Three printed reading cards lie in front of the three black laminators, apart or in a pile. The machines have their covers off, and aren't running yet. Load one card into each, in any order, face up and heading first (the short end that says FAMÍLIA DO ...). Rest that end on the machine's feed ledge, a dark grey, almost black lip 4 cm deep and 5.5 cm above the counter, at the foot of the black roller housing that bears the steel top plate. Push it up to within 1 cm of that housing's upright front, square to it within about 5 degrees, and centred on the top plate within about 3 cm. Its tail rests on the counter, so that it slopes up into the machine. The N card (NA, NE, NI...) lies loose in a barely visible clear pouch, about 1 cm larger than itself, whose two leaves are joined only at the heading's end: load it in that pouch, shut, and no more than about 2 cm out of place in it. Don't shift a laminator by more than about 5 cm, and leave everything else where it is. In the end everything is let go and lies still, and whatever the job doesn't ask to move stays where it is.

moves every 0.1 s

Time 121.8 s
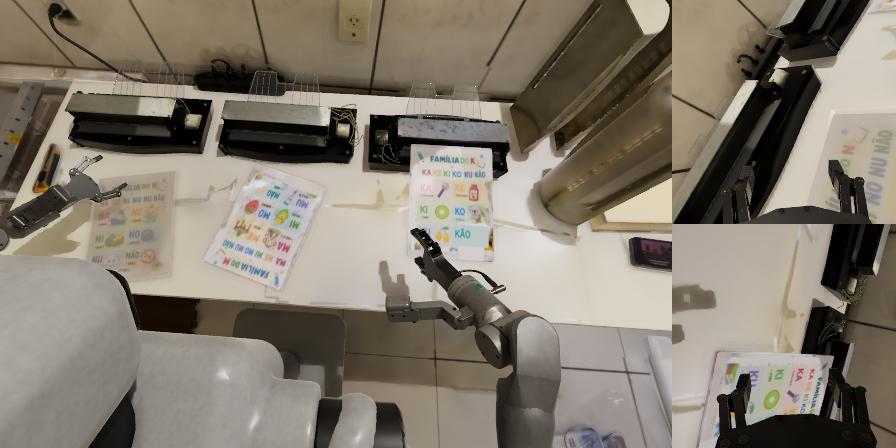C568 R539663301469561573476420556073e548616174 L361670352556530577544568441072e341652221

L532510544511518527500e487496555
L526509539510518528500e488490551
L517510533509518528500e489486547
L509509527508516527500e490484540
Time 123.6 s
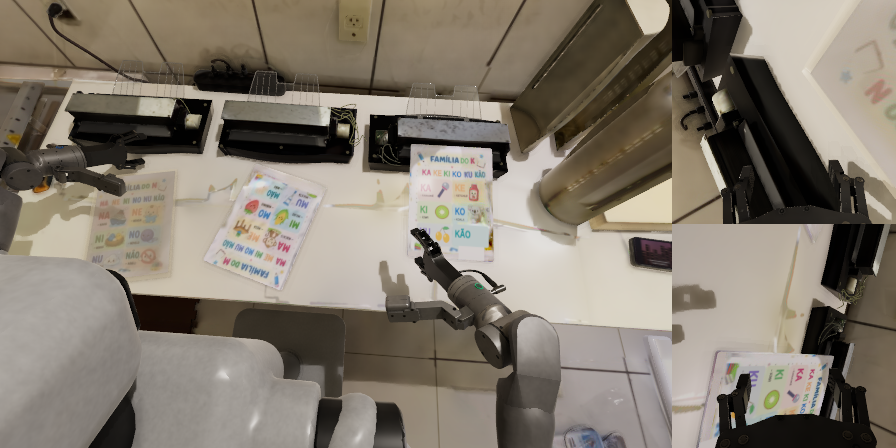C568 R539663301469561573476420556073e548616174 L367680373552560560460580455072e333642252

L501506499
L501506499
L501507499
L501507499
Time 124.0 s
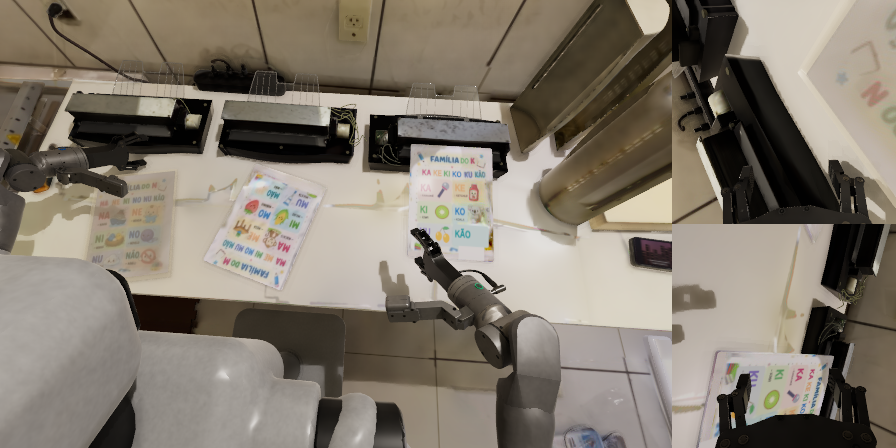C568 R539663301469561573476420556073e548616174 L367681373552560560460580455072e334642252

L501507499
L501507499
L501507499
L501507499
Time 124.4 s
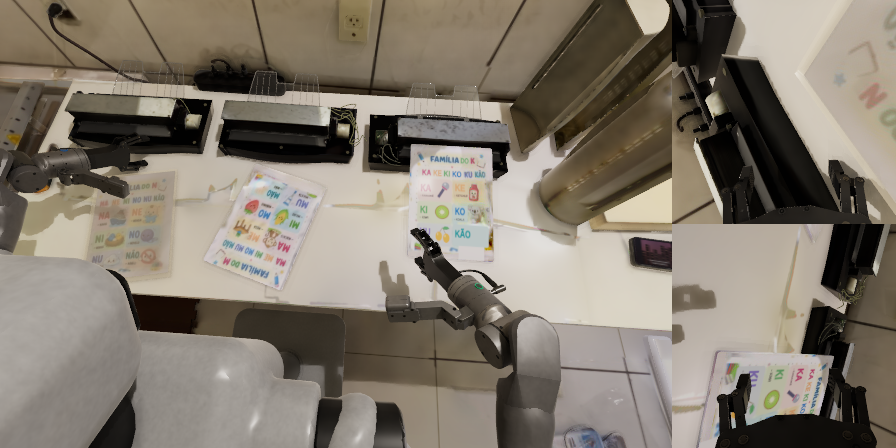C568 R539663301469561573476420556073e548616174 L367682373553560561460580456072e334643252

L500500500
L500500500500500500500
hold
hold
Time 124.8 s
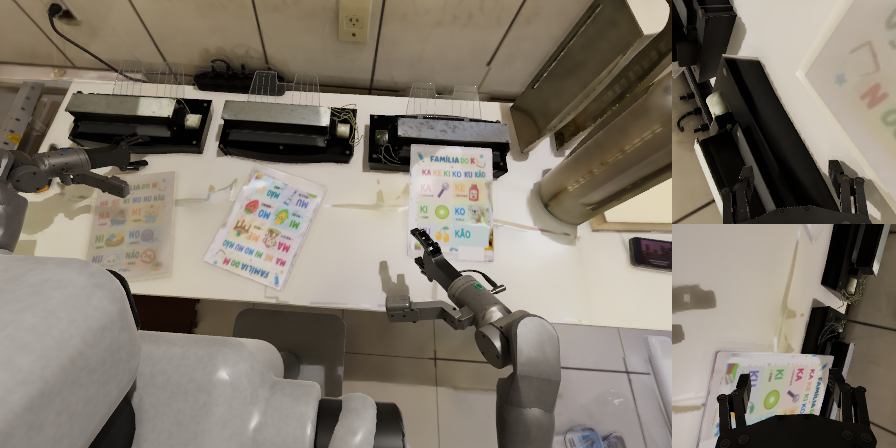C568 R539663301469561573476420556073e548616174 L367682374553560561460580456072e334643252

hold
hold
L501501494
L501501488
L501501487
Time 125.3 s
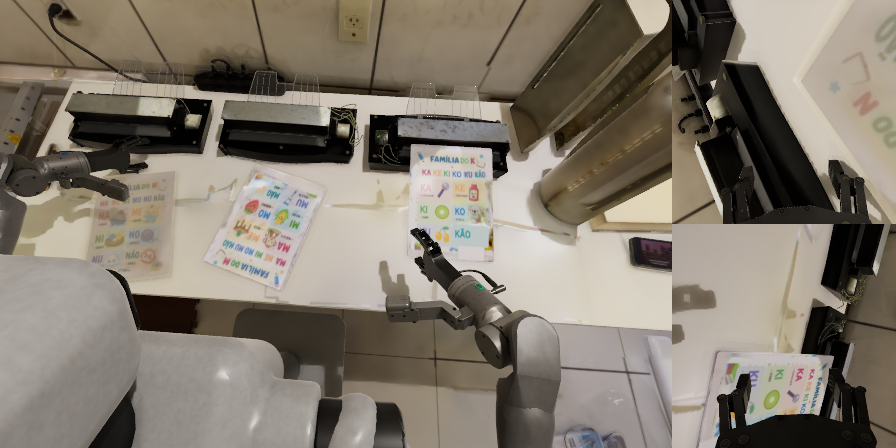C568 R539663301469561573476420556073e548616174 L368682371553559561460581456072e333642249

L501501486
L501501485
L501501485
L501501488
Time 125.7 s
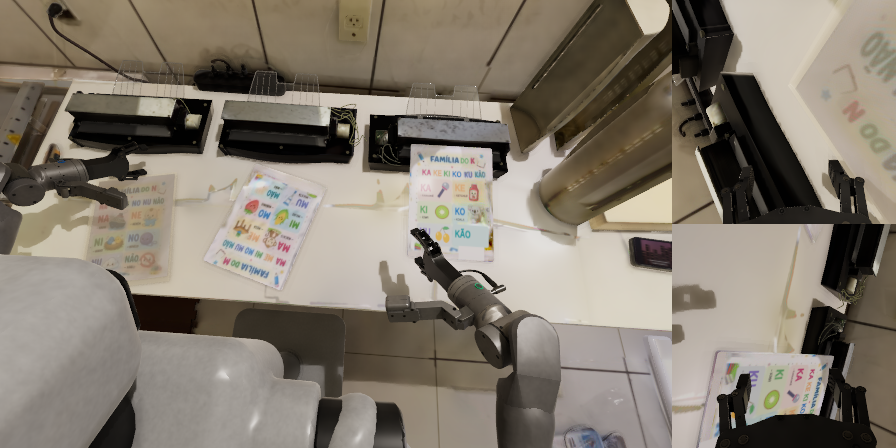C568 R539663301469561573476420556073e548616174 L368682366553559561460581456072e331641244

L501501488
L502501486
L502501485
L501501488
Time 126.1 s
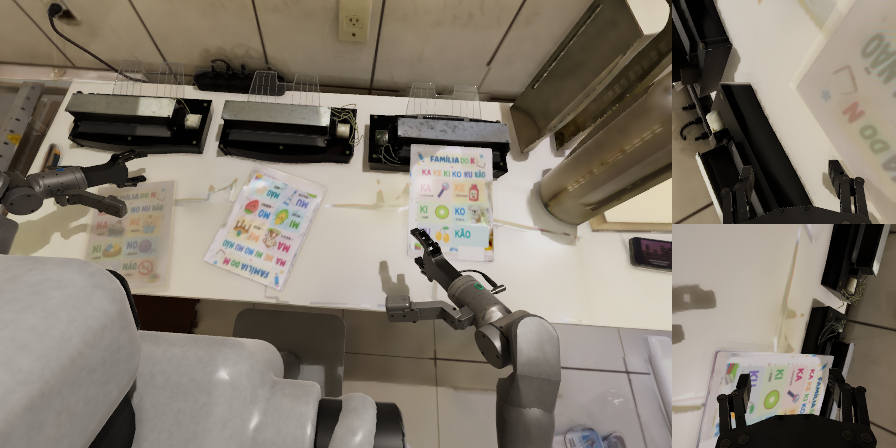C568 R539663301469561573476420556073e548616174 L369682361553559561460581456072e329640239

L501501488
L501501486
L502501485
L501501489
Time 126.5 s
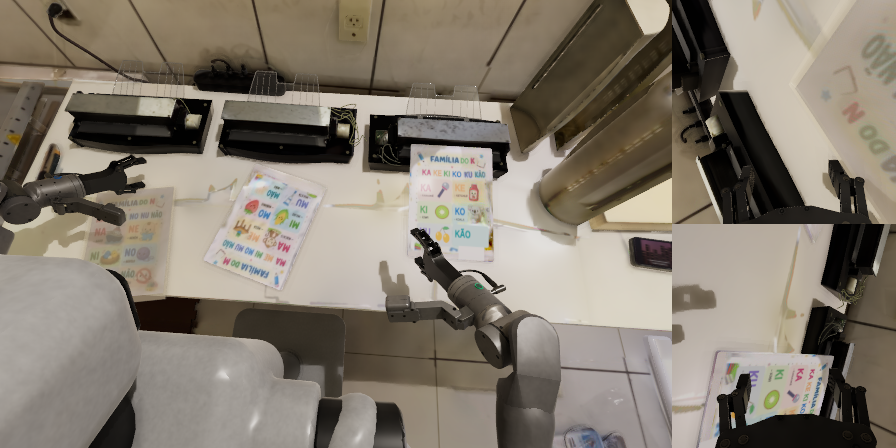C568 R539663301469561573476420556073e548616174 L369682356553559561460581456072e328639234

L501501488
L501501486
L502501484
L501501488
